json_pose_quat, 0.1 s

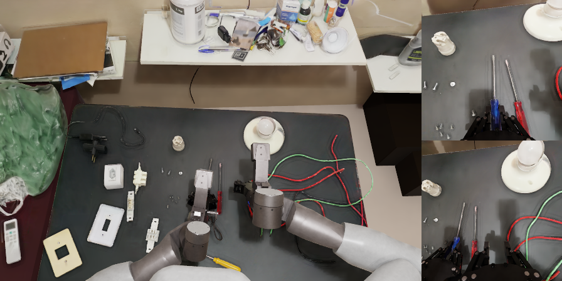R 409 -130 101, 51 12 -85, -4 -99 -17, 26. L 404 -11 29, 69 -13 -71, -18 -98 0, 15. Camera 48 -16 1198, 42 -1 -91, -2 -100 0
{"right": {"position": [0.409, -0.130, 0.101], "rotation": [0.076, -0.960, 0.041, -0.265], "gripper": 0.026}, "left": {"position": [0.404, -0.011, 0.029], "rotation": [0.034, 0.920, -0.085, 0.381], "gripper": 0.015}}

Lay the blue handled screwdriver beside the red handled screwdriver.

{"right": {"gripper": 0.027}, "left": {"position": [0.399, -0.011, 0.015], "rotation": [0.035, 0.923, -0.080, 0.374], "gripper": 0.000}}
